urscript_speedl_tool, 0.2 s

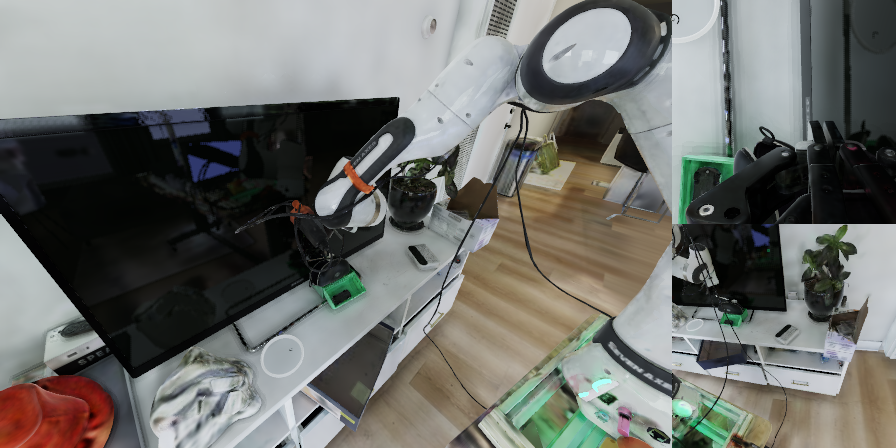R -90 497 577, -42 91 -2, -61 -27 74, 6. Camera 681, 1 53 85, 100 -2 0

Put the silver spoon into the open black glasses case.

speedl(in_tool([-0.022, -0.051, 0.057, 0.00, 0.00, 0.00]), a=5)
rq_move(255)
